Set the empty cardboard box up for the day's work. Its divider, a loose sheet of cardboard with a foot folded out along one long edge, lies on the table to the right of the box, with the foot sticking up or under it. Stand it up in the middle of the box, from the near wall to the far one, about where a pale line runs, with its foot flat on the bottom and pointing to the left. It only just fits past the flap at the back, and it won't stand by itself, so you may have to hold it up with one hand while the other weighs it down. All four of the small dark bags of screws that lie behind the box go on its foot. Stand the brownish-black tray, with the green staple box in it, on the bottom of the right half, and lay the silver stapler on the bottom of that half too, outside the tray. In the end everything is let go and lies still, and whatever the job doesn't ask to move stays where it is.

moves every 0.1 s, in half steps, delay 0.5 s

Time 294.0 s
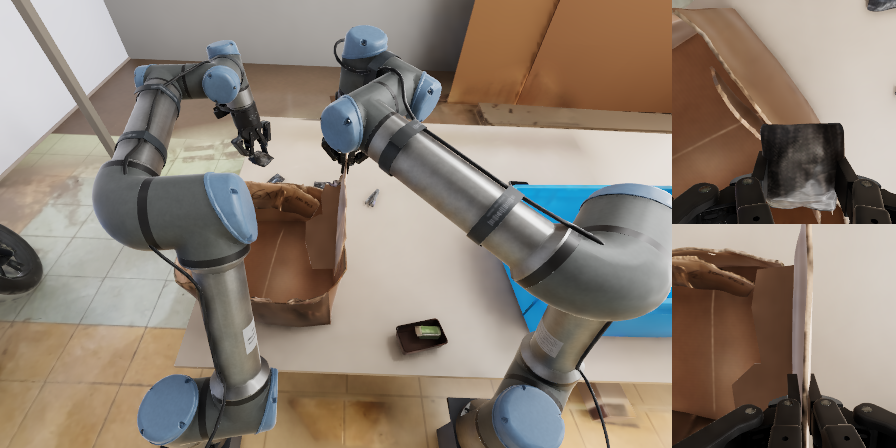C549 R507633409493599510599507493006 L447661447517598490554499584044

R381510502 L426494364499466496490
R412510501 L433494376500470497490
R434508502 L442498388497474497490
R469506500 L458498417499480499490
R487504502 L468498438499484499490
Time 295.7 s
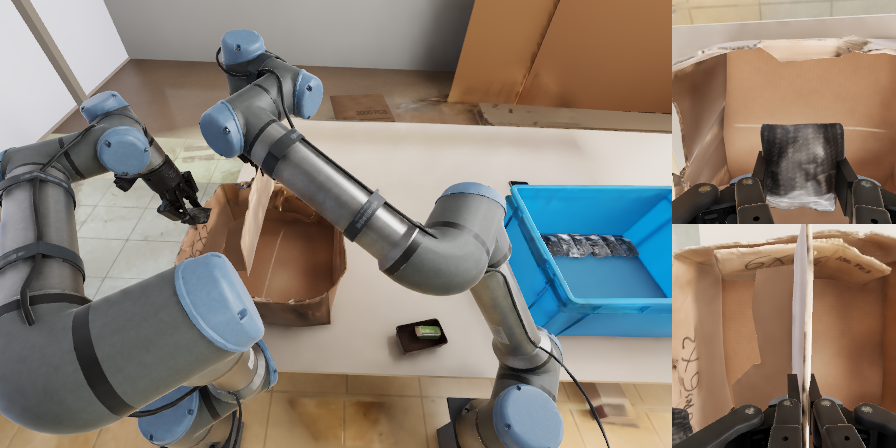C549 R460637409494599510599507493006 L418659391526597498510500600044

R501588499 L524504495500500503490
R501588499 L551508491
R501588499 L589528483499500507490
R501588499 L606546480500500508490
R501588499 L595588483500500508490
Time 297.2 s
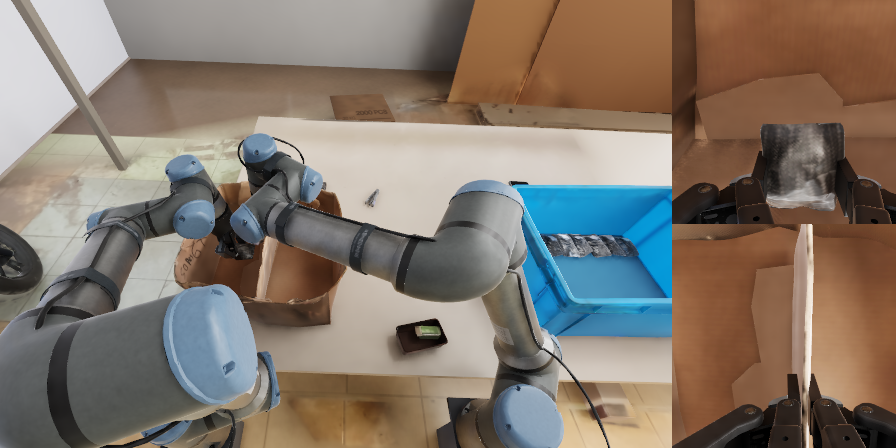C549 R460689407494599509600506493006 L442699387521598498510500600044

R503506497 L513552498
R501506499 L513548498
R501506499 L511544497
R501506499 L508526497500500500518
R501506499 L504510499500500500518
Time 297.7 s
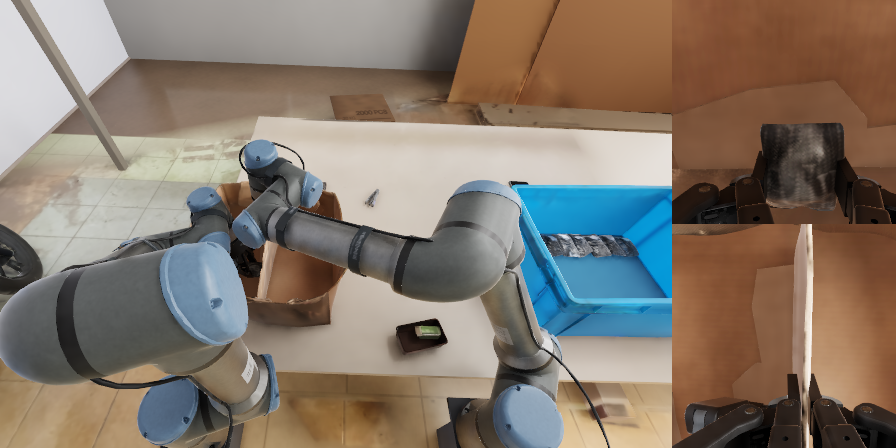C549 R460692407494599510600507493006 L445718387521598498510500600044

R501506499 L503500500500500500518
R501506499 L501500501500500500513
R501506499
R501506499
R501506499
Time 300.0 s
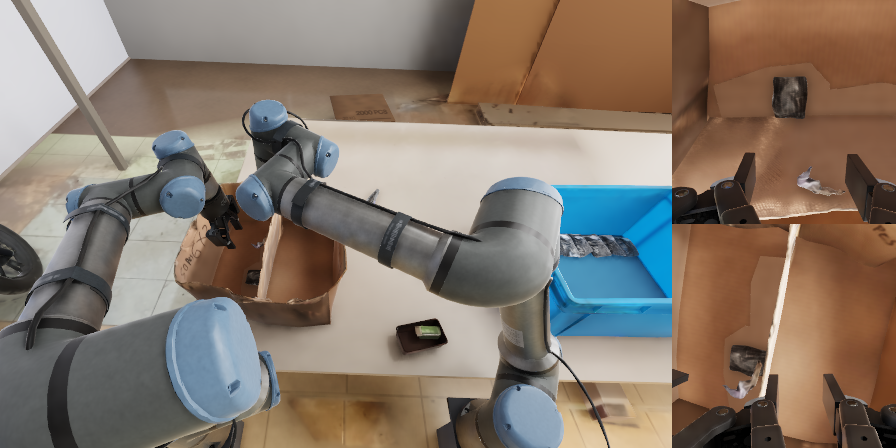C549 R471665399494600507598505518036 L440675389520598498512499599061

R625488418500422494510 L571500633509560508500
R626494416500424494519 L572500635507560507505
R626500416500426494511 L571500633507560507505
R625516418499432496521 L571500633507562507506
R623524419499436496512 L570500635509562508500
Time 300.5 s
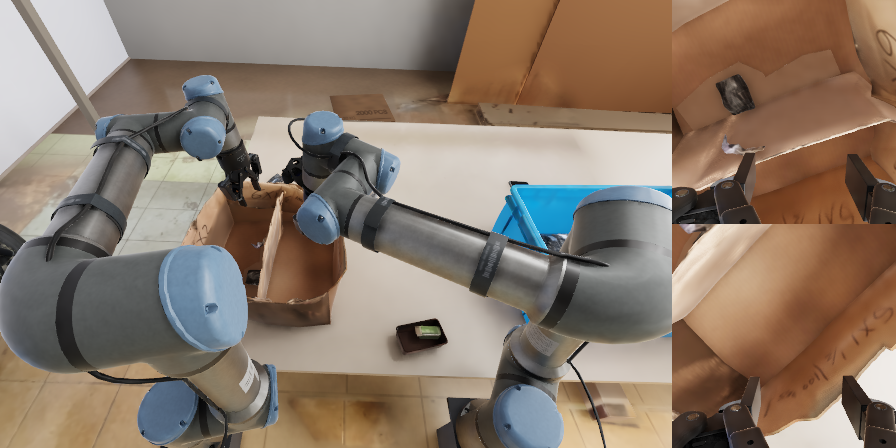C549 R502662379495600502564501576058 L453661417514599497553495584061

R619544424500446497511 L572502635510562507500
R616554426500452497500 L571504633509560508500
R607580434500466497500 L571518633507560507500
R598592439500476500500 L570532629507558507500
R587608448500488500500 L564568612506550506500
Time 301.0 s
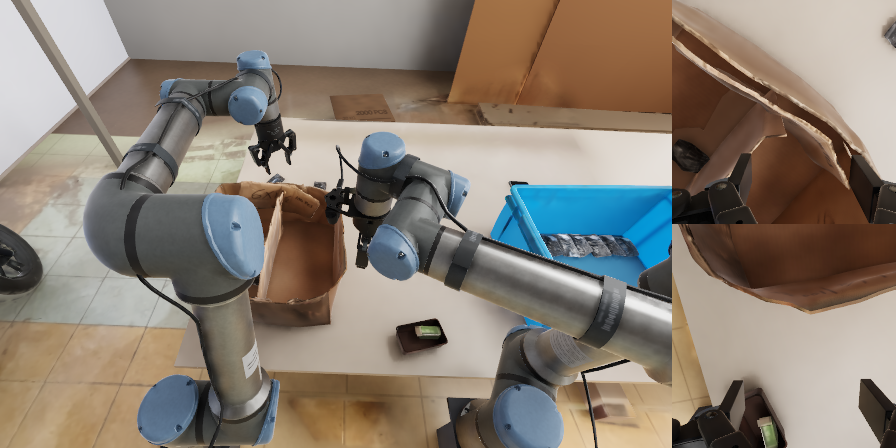C549 R530663360499600500513500599087 L469661449507600498587495549067

R581612454 L558592598506542506500
R569606461 L542626566504526504500
R562594465 L533638546503516503500
R545568474 L521652521
R535552481 L519654515
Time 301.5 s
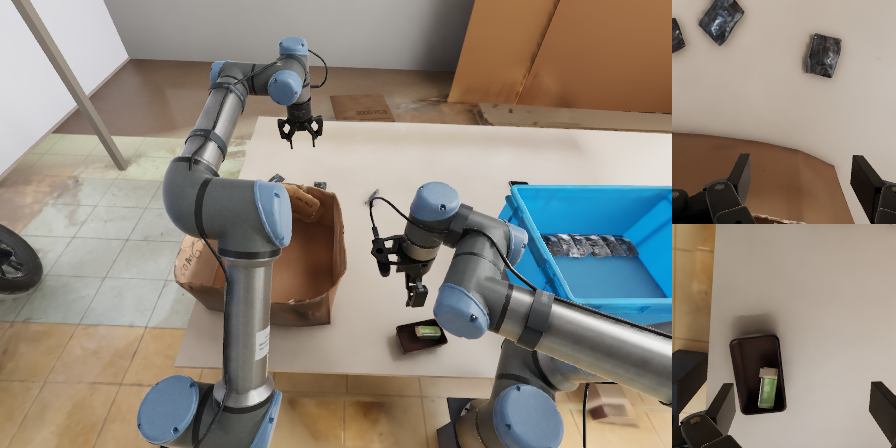C549 R554681345500600500487500599088 L485666479502600504600498505067

R517526491 L513642507
R508512497 L511628506
L507594504
L504572501
L503536500
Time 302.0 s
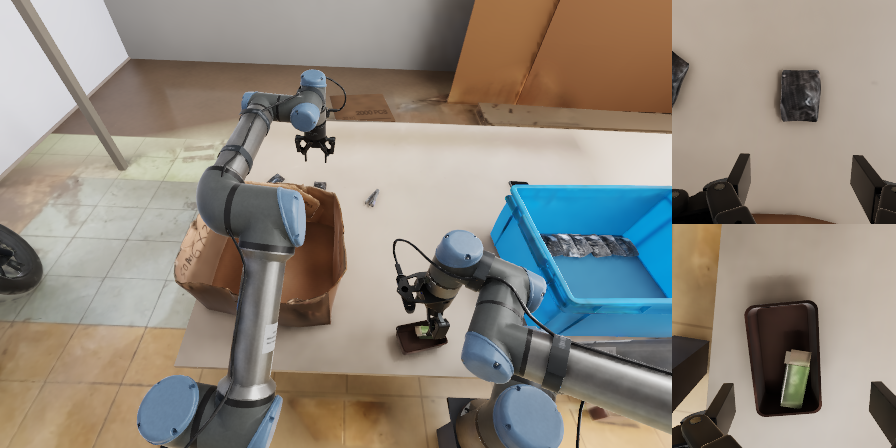C549 R567700338501600500486500599088 L493697489500600505600500492067

L501518499
hold
hold
hold
R503522497500498500500 L500522517
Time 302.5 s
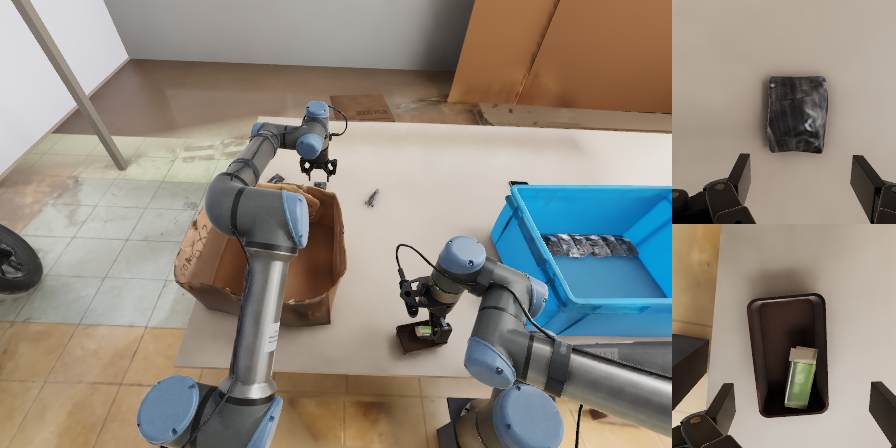C549 R568702337500600500486500599088 L495717490500600505600500492067

R506544494500494500500 L500544534
R510568493500492500500 L502560535
R510572493500490500500 L499560524
R508574494500492500500 L499548513
R504572496 L497538509
R501560499 L497518503500500500485
R501550499 L496508501500500500485
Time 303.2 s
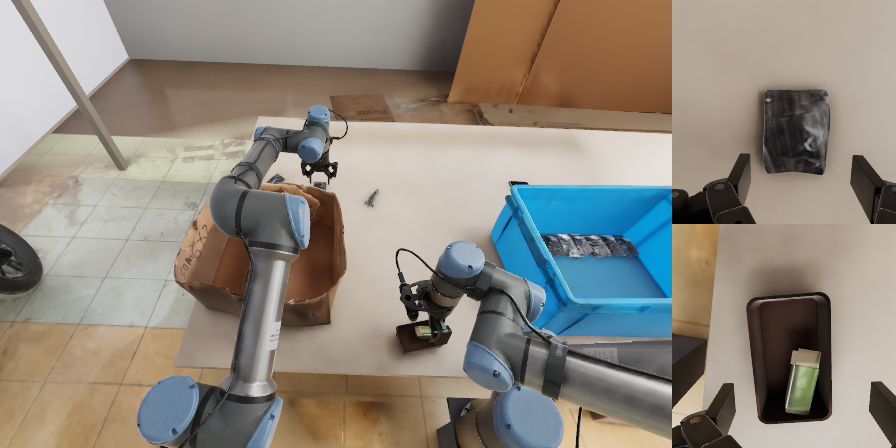C549 R569708337500600500484500599088 L495724494500600505600500492067

R501536499 L496502501500500500475
R501532499 L496502501500500500489
R500518500500500500460 L497500500500500500480
R500508500500500500460 L497500500500500500487
R500500500500500500460 L497498500500500500460
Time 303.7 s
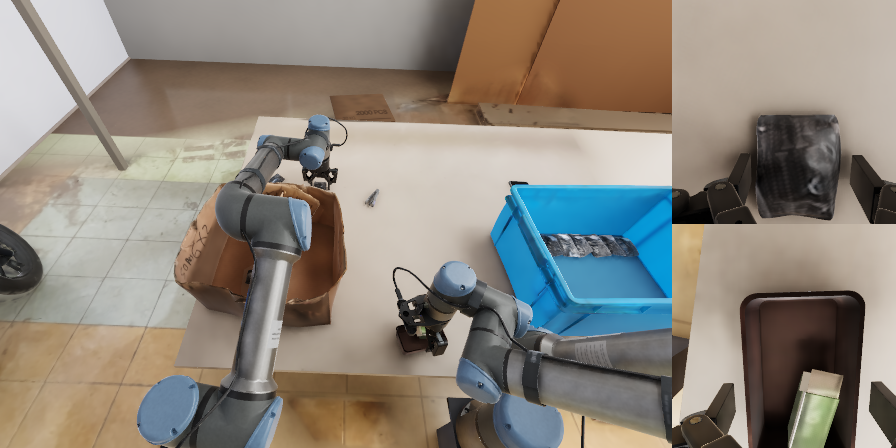C549 R569723336500600500480500598088 L496731496500600505600500492053

R501500499500500500460 L499498501500500500460
R501500499500500500460 L499498501500500500460
R501500499500500500460
hold
hold
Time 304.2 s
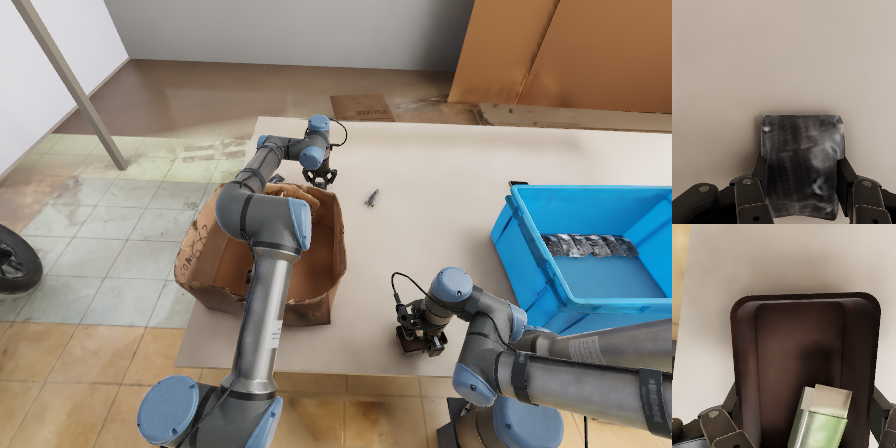C549 R569727336500600500480500598075 L495731496500600505600500492044

R500474500 L497470497
R500446500 L499442496
R492412506 L496390490
R485402507 L493362487
R461386520 L487340482
R444380529 L484342479
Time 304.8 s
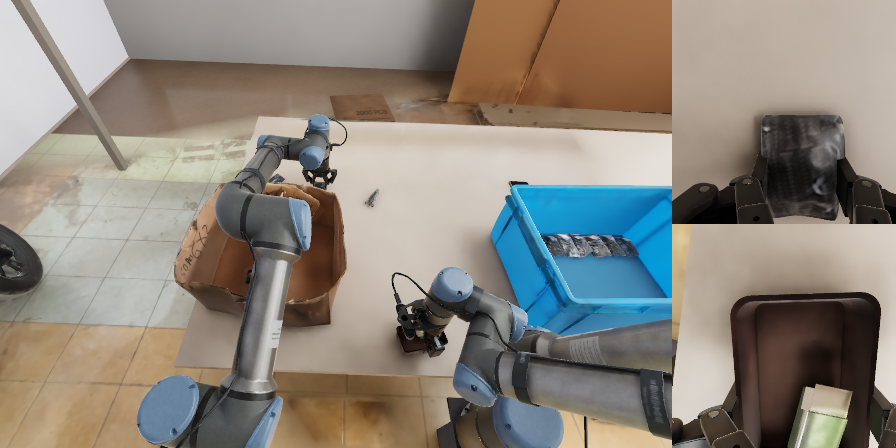C549 R570726336500600500480500598075 L495730496500600505600500492044

R427374538 L483340478
R424376538 L481342476
R419378543500504500490 L473348462501490499490
R416380546500508500490 L463356447500480497490
R410390555500524500490 L445382416499462499490
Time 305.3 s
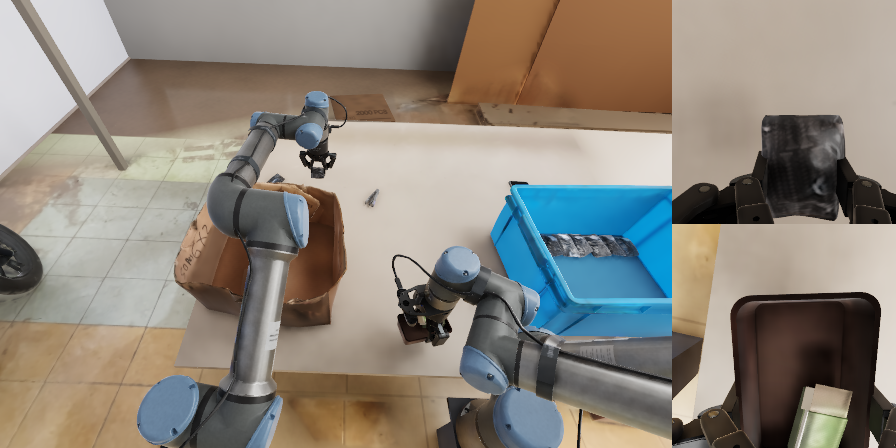C549 R564704339500600500480500598075 L493702492500600504600500492044

R403398562500536500490 L435404400499454499490
R398418573500554500490 L423444378497440497490
R395430579500566500490 L421466375499434496490
R401452582500576500490 L416490368497430497490
R406462579500578500490 L418494370497430497490
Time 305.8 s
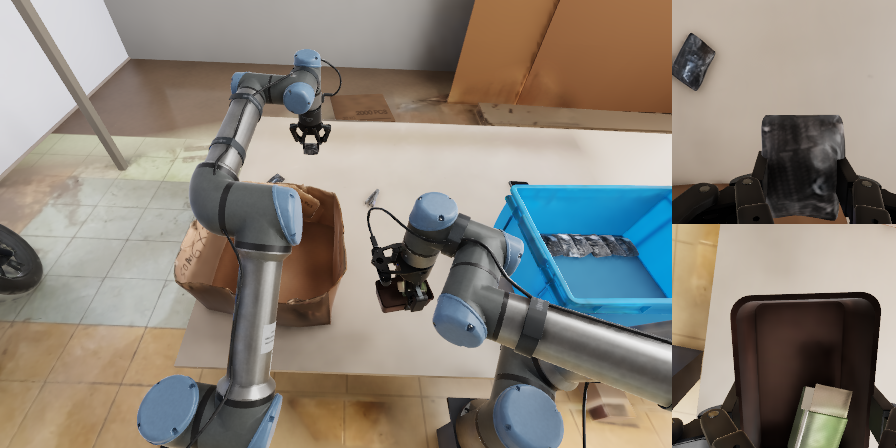C549 R546676348500600500485500599075 L486669482500600504600499503044

R415480576500578500490 L416498368497430497490
R419484572500578500490 L418498370497428497490
R423494570500578500490 L418498370497430497490
R424494569500580500490 L418500370497428497490
R424498569500580500490 L418504370497430497490
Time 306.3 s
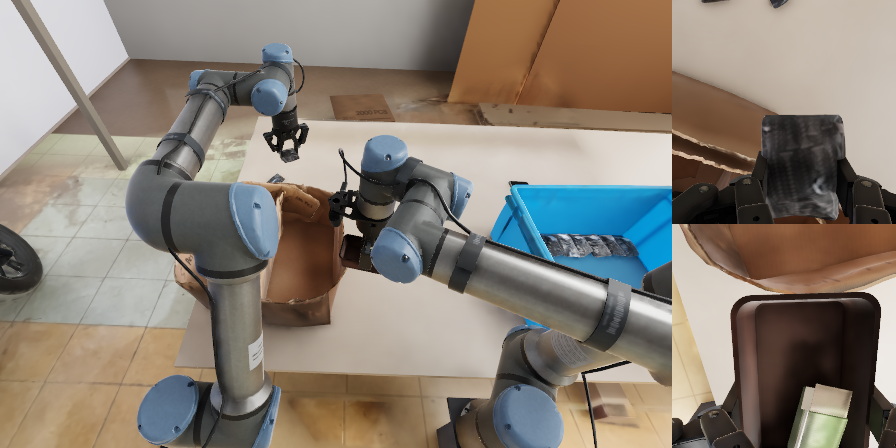C549 R523662366500600500536500593075 L468662453500600502586499551044

R424496569500580500490 L419508368497428497490
R424508569500578500490 L433546385497438497490
R426516570500578500490 L449582400499446499490
R433558563500570500490 L482626441499468499490
R438592557500564500490 L502640469501484499490
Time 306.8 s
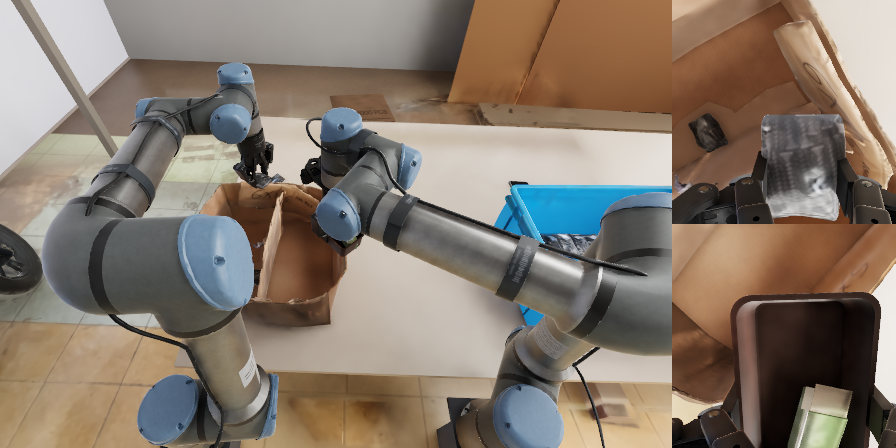C549 R507660380500600500580500560075 L451663426502600500550499587044

R462632533501538499490 L520652494
R482644516501518499490 L521654495
R499652501 L521642498
R496652501 L520632497
R496646501 L518602498
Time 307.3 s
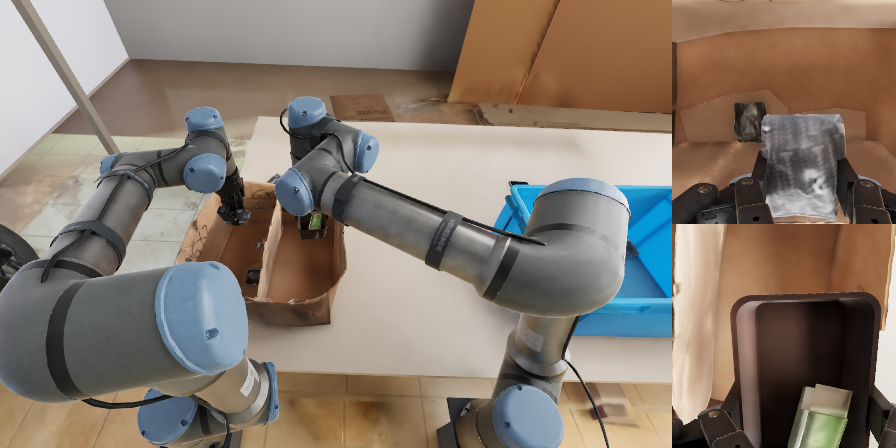C549 R490668396500600500600500499075 L440682404504600499510500599044

R497638500 L517582497
R497612500 L516560498
R500590500 L514556497
R499560501 L513548498
R500548500 L513546498
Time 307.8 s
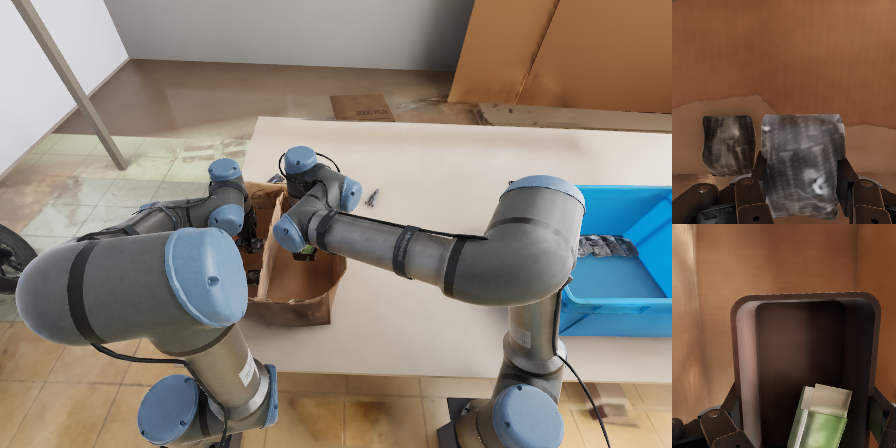C549 R487701398500600500600500492075 L444714404504600500510500599044

R499538501 L508528500500500500519
R500538500 L506512500500500500519
R501522501500500500514 L503500500500500500519
R501510501500500500513 L503500500500500500513
R500500503500500500513
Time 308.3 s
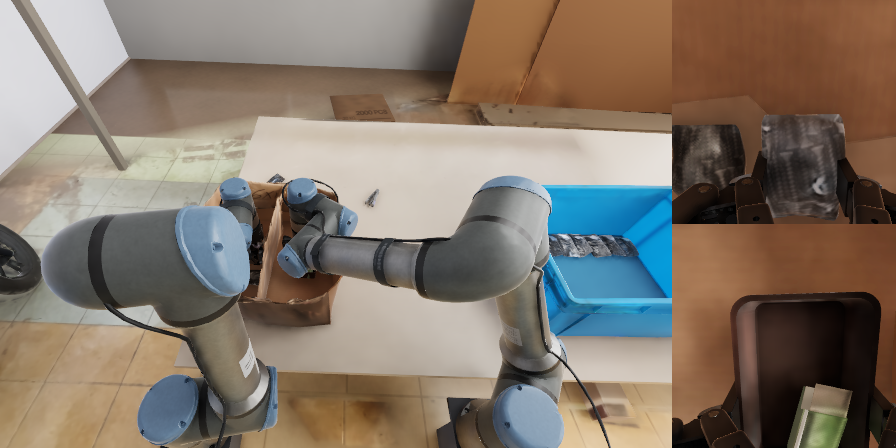C549 R487720398500600500600500492075 L446726403504600500510500599044

R499500501500500500510
hold
hold
hold
R500476500 L493472502
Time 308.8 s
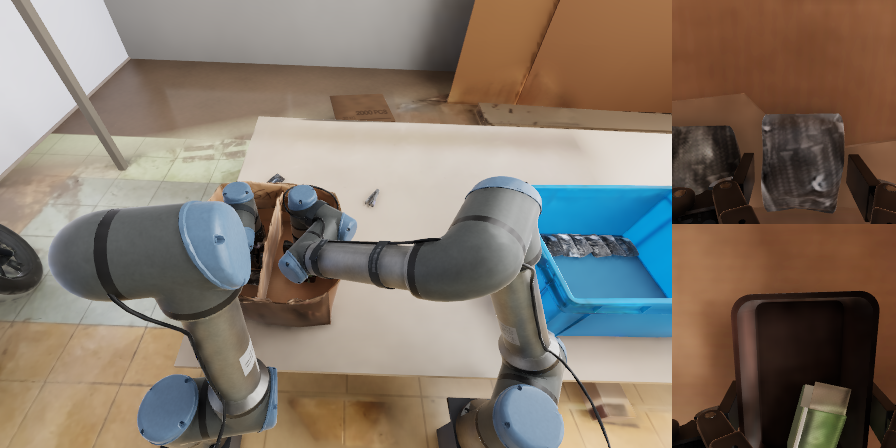C549 R487725398500600500600500492088 L447728403504600500510500599063

R500452500 L487444502
R501416501 L480400503
R501400501 L477382503
R503374500 L476358505
R503358500 L476352505
R503344500 L477346503
R504344501 L477346503
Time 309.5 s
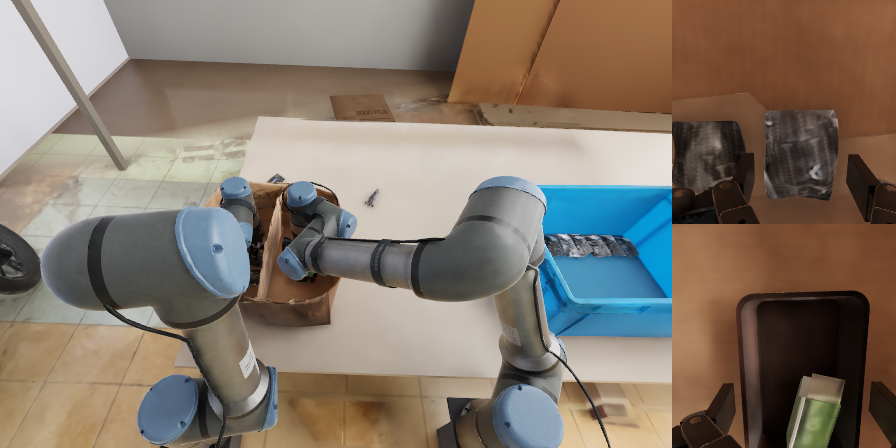C549 R487718398501600500600499492088 L446719403504600499510500599063

R516350513 L475352520500496500500
R529354525501504501500 L472354537500492500500
R559390557500510500500 L473388580501480499500
R582420580500514500500 L473416611500474497500
R602468602500516500492 L475460640501466496500
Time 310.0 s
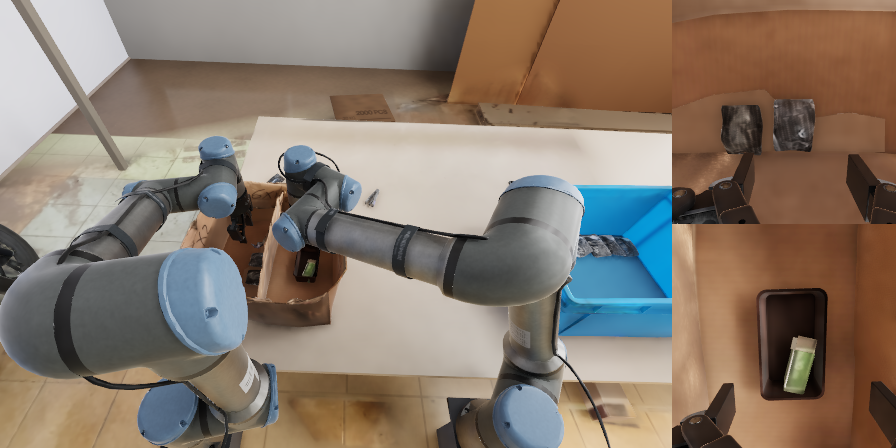C549 R487687398501600500600499492088 L441686404504600499510500599063

R605492605500516500492 L476480647500466497500
R606508609500518500488 L478498652501462496500
R605506608500518500495 L479498653500464497500
R606508606500518500492 L481500652501464496505
R606510606500518500495 L481500652500464497505
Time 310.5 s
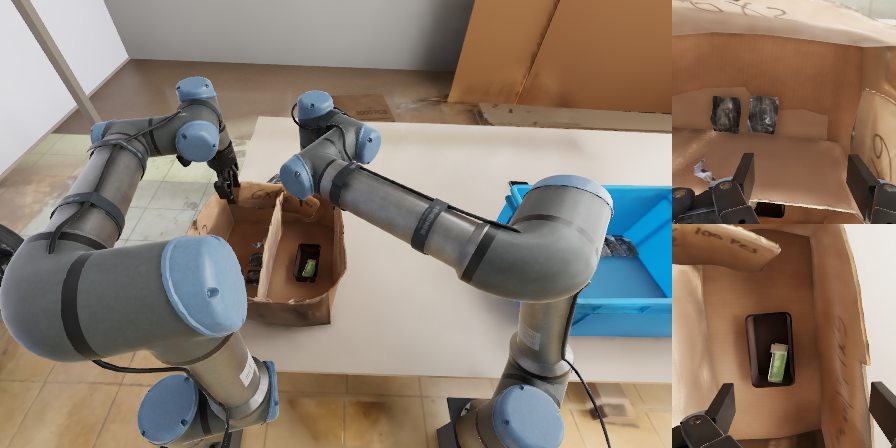C549 R501664411501600500599499484088 L435662423505600501496500600063

R605512608500518500491 L481514649501464496507
R603516609500516500495 L482528647500466497500
R598532609500516500490 L485564630500470497500
R592546609499514501495 L489588618500476497500
R571576600499514501495 L493622585500484497500
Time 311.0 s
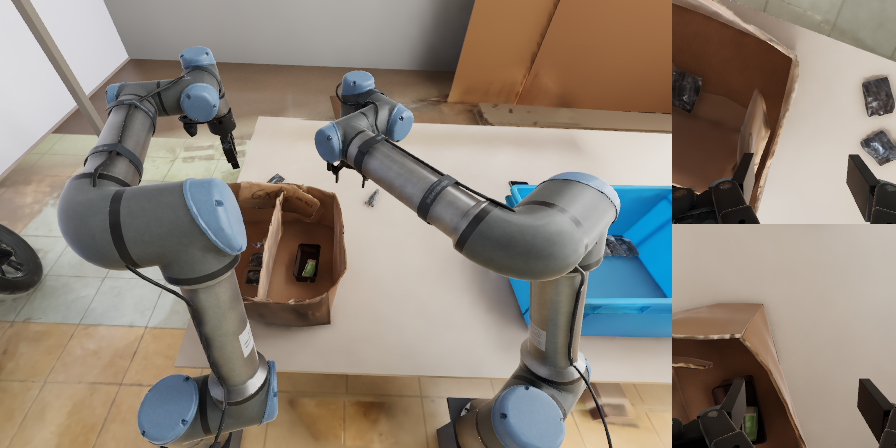C549 R525666436501600500596499471072 L430661458507600503467499594067

R555596593500510500500 L495634565501490499500
R522624572500506500500 L500648537
R506634559 L502652527
R492628543 L502640518
R492616534 L500624517
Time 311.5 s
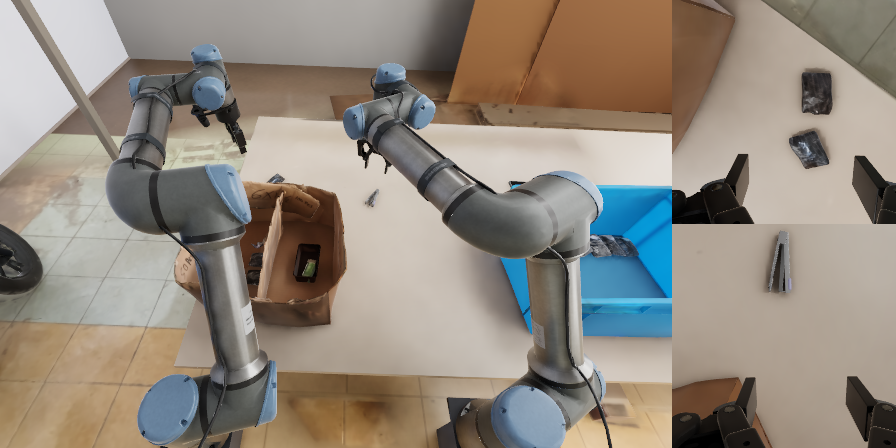C549 R547674461500600499591500459062 L427676487509599505447500585070

R493586524 L502592513
R493566518 L502570510
R499532510 L501536504
R499514504 L500516500
hold
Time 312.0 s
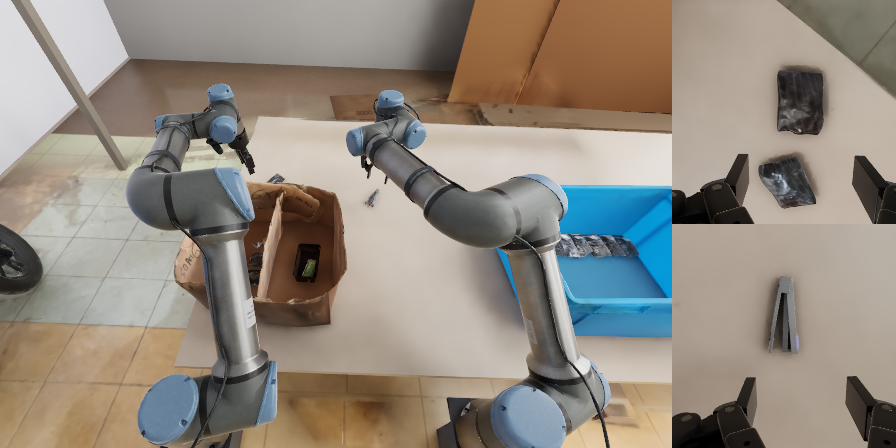C549 R549702474500600500590500457062 L427708493509599506445500584070

hold
hold
hold
R504520510500502500500 L489522494
R510540518500504500500 L476544488
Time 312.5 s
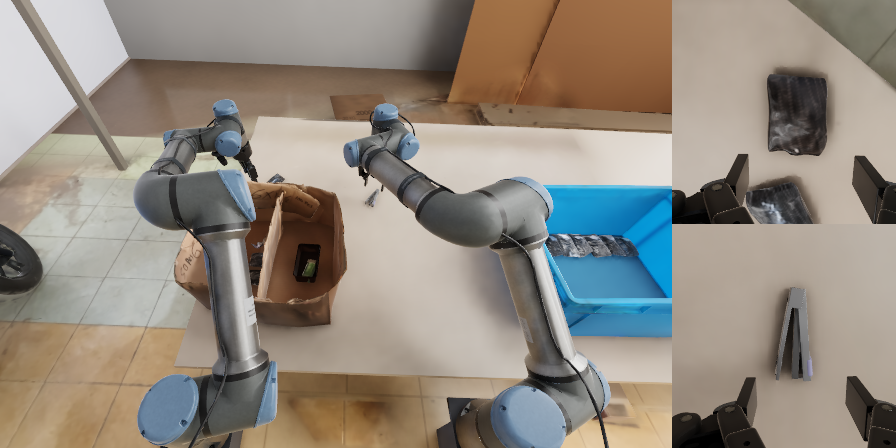C549 R548710476500600499590500457062 L427717494509599506445500584070

R514562525500506500500 L476562488
R513568524501506499500 L484562490
R507564515 L494552497
R504556507 L499542499
R503542500 L499524501499502499483
R503536500 L500512500499502499483
R501520501500500500460 L500504500499502499473
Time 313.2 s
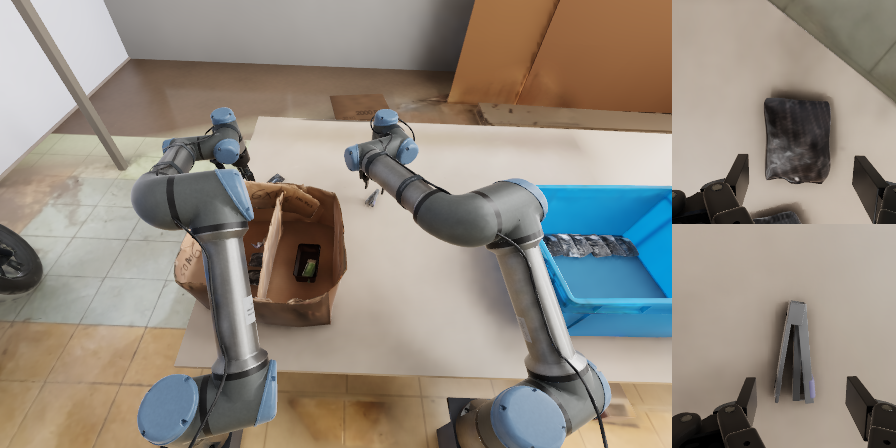C549 R550720479500600499589500454062 L424725493509599506445500584070

R503510500500500500460 L497504500500500500488
R503502500500500500460 L497502500500500500479
R501502499500500500460 L497502500500500500487
R500500500500500500467 L499496496500500500460
R500500500500500500478 L499494499500500500460
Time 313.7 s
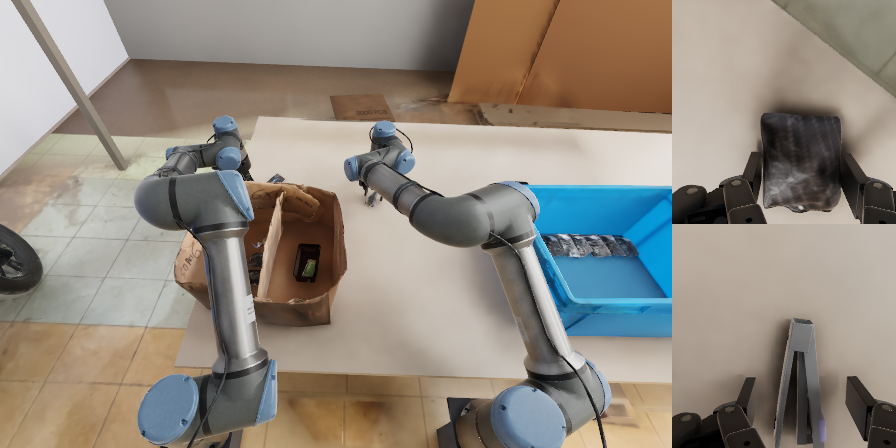C549 R550729480500600500589500454062 L424730492509599505446500584052

R500500500500500500481 L499496496500500500460
R500500500500500500481 L499496499
R500500500500500500481 L500496500
L499496501
L499496501
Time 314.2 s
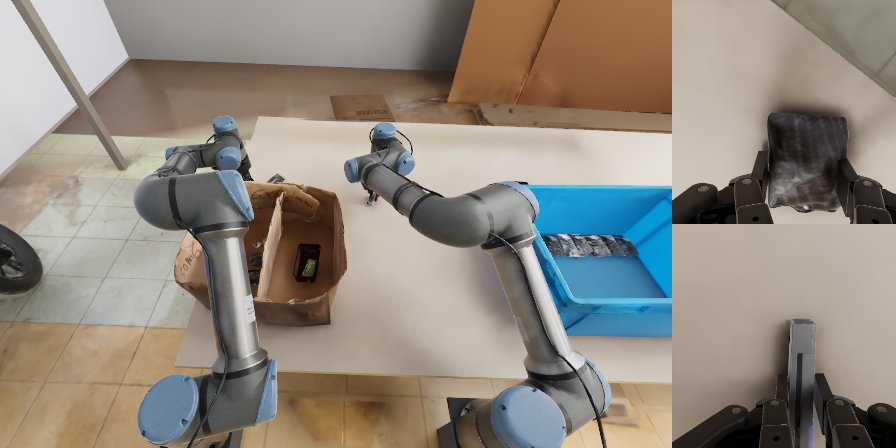C549 R550729480500600500589500454020 L424730492509599505446500584045

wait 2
R500472497 L499470499
R500444492 L500444497
R498394482 L501398493
R495366473 L503374489
R494348463 L504352487
R491346461 L507350487
R490348456 L508350486
R488348455 L508352483
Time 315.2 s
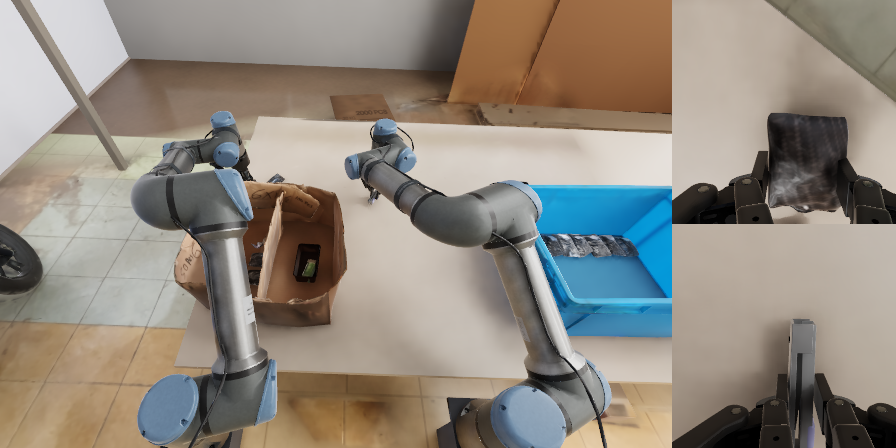C549 R550723479501600500589499454020 L424723492509599505446500584045

R479358438501498501490 L512356467501504501490
R469366425501494501490 L515360453501508501490
R449394403500490500490 L520384419504518501490
R436416390500488500490 L521406395506526500490
R422450377500486500490 L524442367507534501490
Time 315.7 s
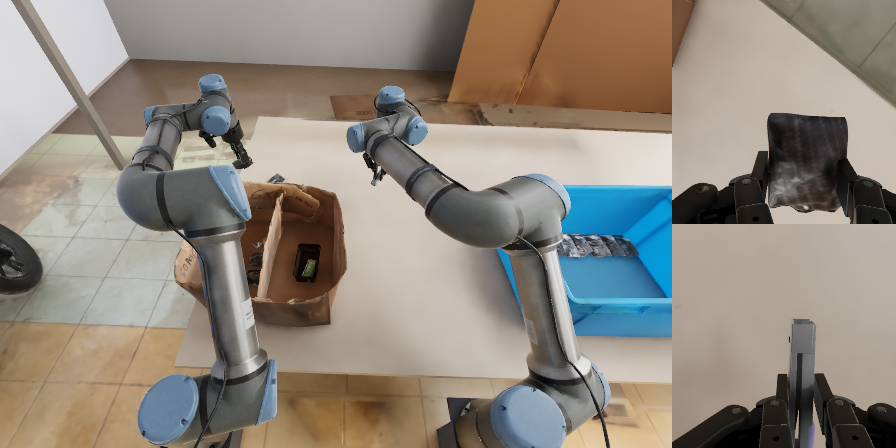C549 R549688469501600500589499454020 L425687488509599505446500584045

R419470374500484500490 L521464361509536503490
R415490372500482500490 L522492354509536503490
R414494371500482500490 L522498354510538501490
R412496372501482501490 L524504353510538501490
R412496372501482501490 L524502353509538503490
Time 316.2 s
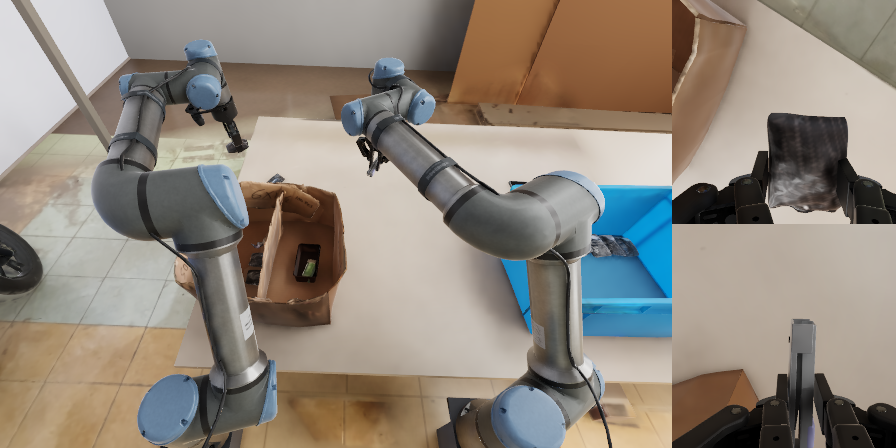C549 R538665448500600500592500460020 L429662469509599507459497591045

R412496372500482500490 L525514354509538503490
R415498372500482500490 L525524360507538501490
R414498371500482500490 L527570392507530501490
R415498372501482501490 L529606428506522500490
R412502372500482500490 L528640474503510500490
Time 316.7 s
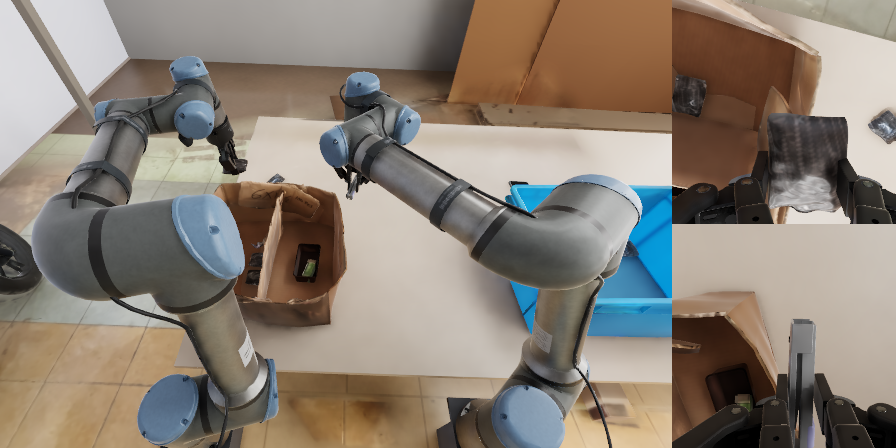C549 R518664419500600500597500474020 L434661435510599512488489599045

R414506374500484500490 L528644500
R425542385500486500490 L526650517
R435574398501488501490 L524652518
R464620431500492500490 L521638515
R480636458 L520624514
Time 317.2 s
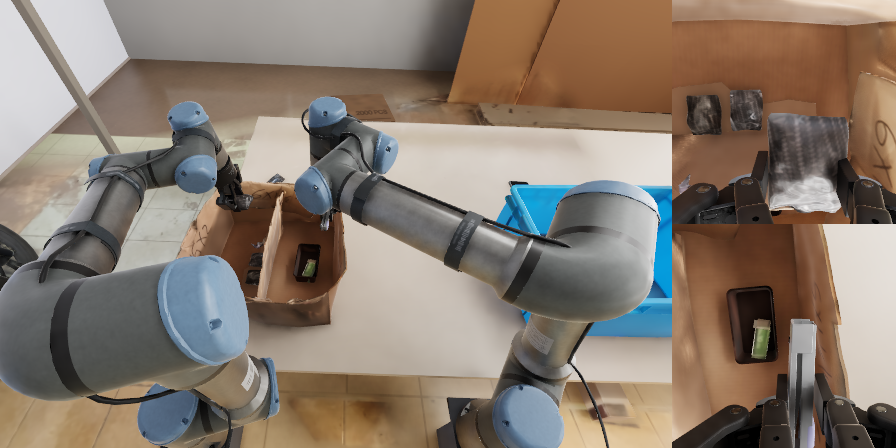C549 R499664390500600500599500488020 L440677414512598515510484598045

R497652480 L519594510
R496654482 L516576507
R500648483 L514558505
R498640484 L514558505
R498612487 L514550505
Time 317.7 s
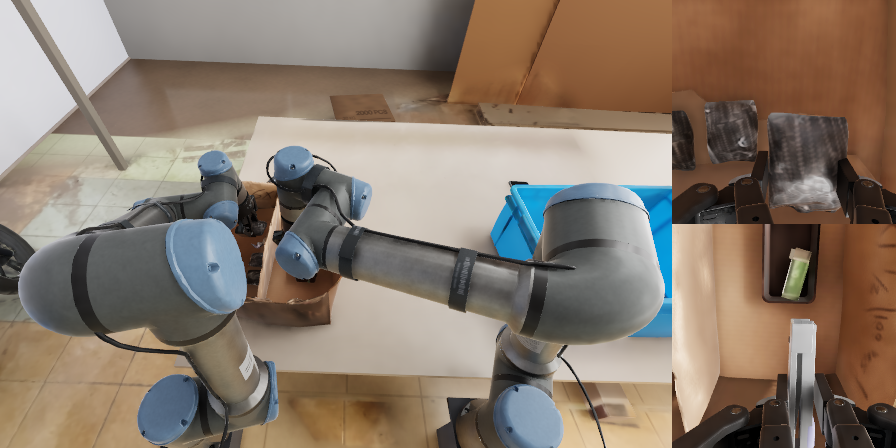C549 R486682370500600500600500497020 L445708418512598515510484598045

R498590490 L513548504
R500562492 L508530500500500500518
R500550494 L506516497499502501518
R499538496 L503504497499502501518
R500538497 L503502497499500499512
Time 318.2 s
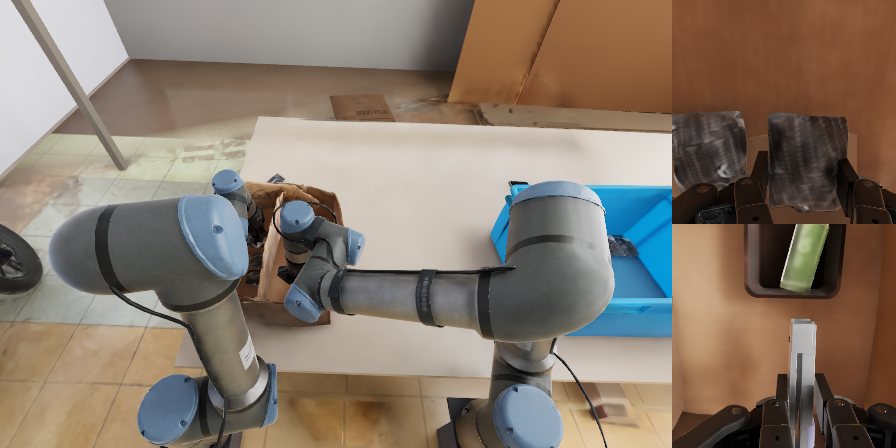C549 R486711367500600500600500497020 L447721420512598515510484598045

R500524497500500500529
R501510499500500500529
R500500497500500500529
R500500497500500500522
R499500499500500500510
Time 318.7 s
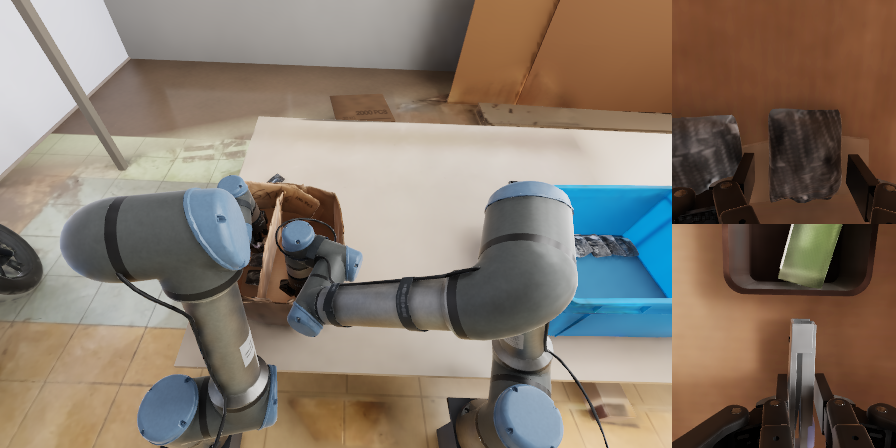C549 R486725365500600500600500497020 L448726420512598514510484598062

hold
hold
R499472501 L494474497
R500444503 L486446495
R500400508 L477402489
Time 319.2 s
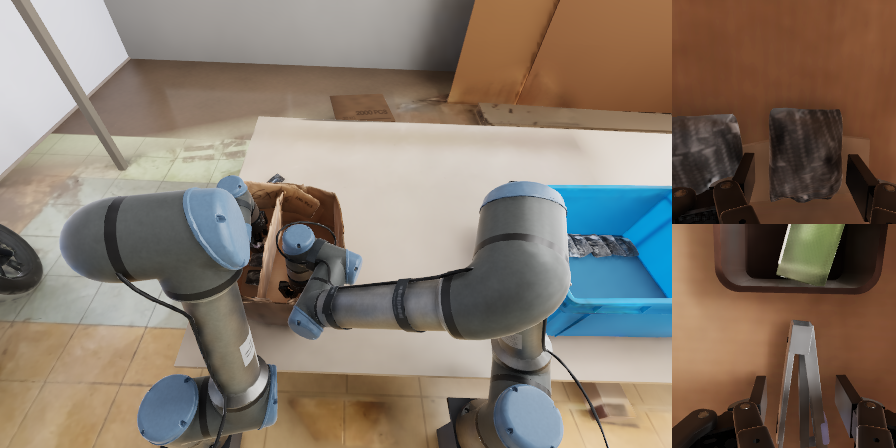C549 R486727365500600500600500497049 L449726420512598514510484598062

R502378513 L476382488
R499356516 L476358485
R499352516 L474352483
R499348516 L474346483
R502348516 L476348482
R512348517 L480348500500494500500
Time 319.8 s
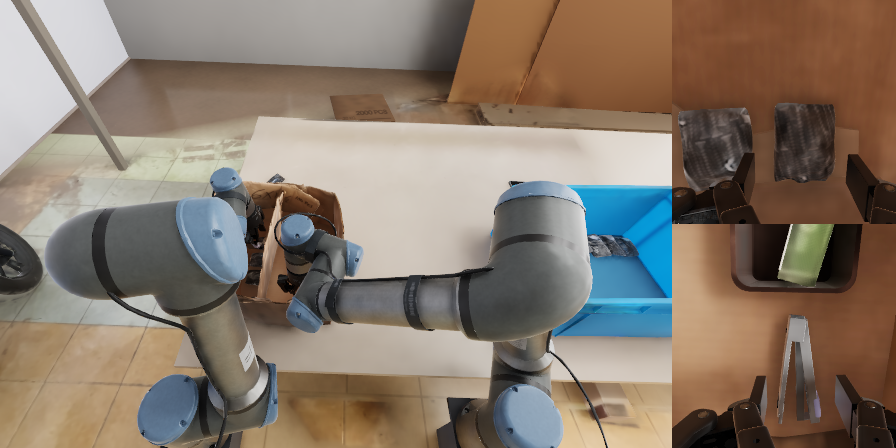C549 R486715366501600500600499496049 L446715418513598514510485598062

R521350518 L482350516499486501500
R557370522 L491382569496466499500
R587388526 L501414605494452497500
R622426530 L516460641493442496500
R635448531 L519482647491440497500
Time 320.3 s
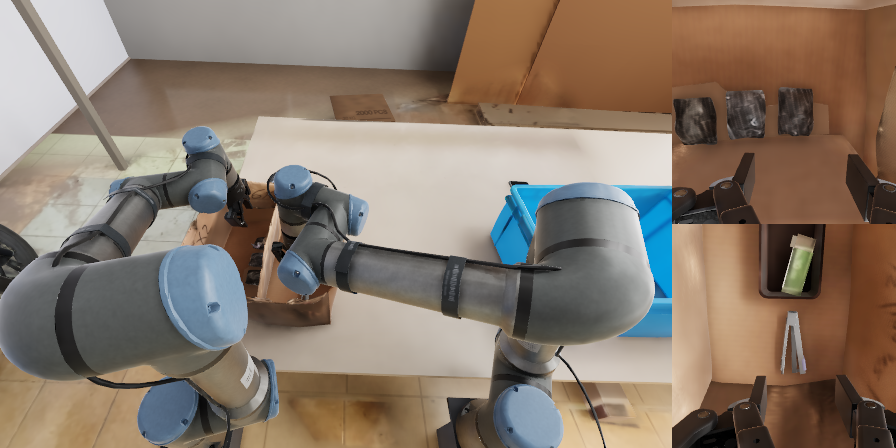C549 R486682369501600500600499496049 L441682414513598514509485598062

R646474528 L520498651491440497505
R647478526 L520496651491438497505
R633482524 L522500650491440497506
R621484523 L522504650491440497500
R588488516 L520526645493446496500
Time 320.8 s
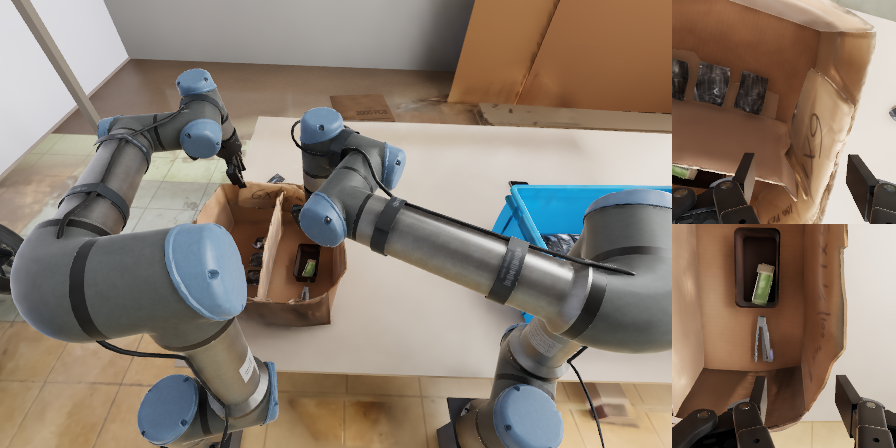C549 R503656374500600500600500496049 L441661434510599514478489597062

R567492512 L520540643493448496500
R531496505 L517574626494458497500
R514500503 L517592614496466499500
L514620586497482500500
L511628575499490499500
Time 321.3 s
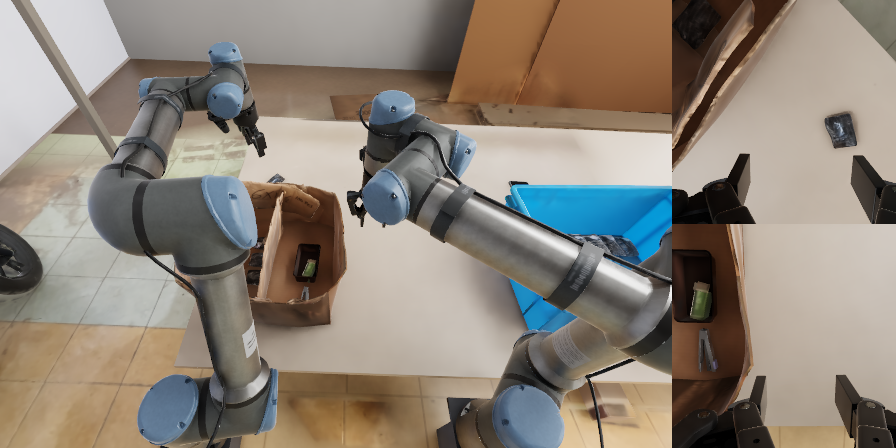C549 R536651381500600500600500496049 L446662472506599511432496573068

L509640556
L508640555
L508628544
L506616540
L505584530
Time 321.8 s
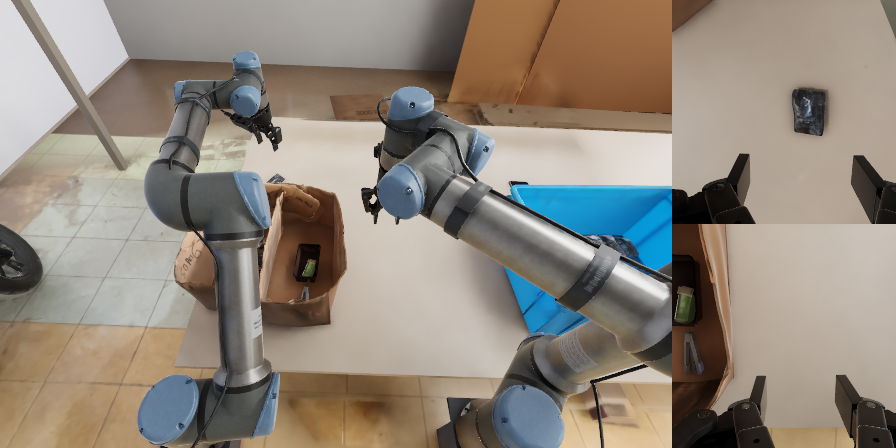C549 R539651381500600500600500496049 L450685496506599509417500556068

L505562524
L502528513
L500512506
hold
hold
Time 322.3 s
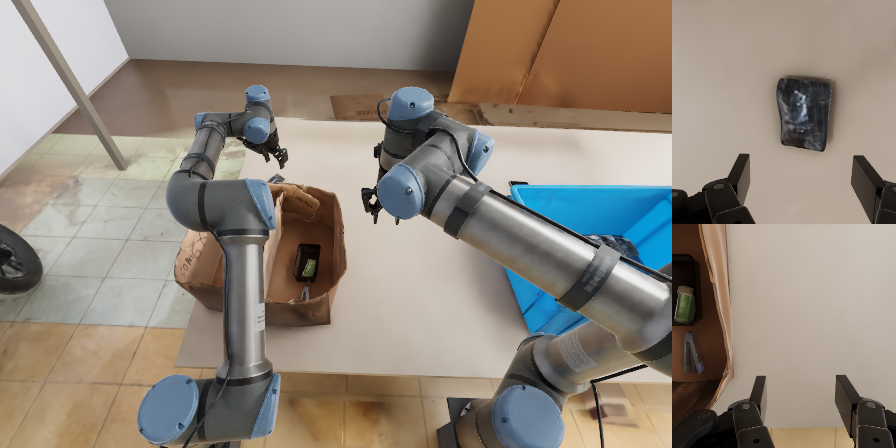C549 R539651381500600500600500497049 L451713506506599508417500555068

L493522490
L483546480
L483560480
L487554490
L497544500
L497542500
